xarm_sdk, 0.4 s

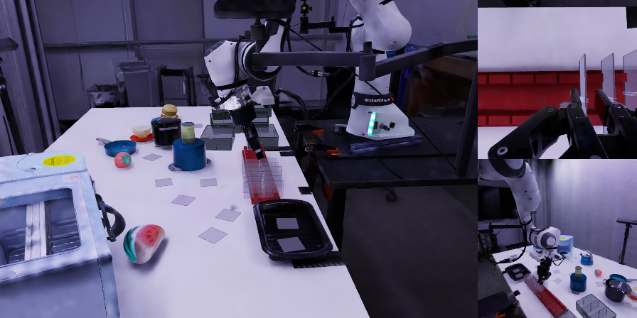R 385 170 80, -38 -1 -93, -1 100 -1, 22. Camera 500 1313 534, -4 -92 -38, -100 5 0
arm.set_servo_cartesian([385.4, 170.1, 79.7, -179.6, -22.2, -179.6])
arm.set_gripper_position(215)

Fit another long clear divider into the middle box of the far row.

arm.set_servo_cartesian([385.9, 170.9, 55.4, -180.2, -22.2, -178.9])
arm.set_gripper_position(212)
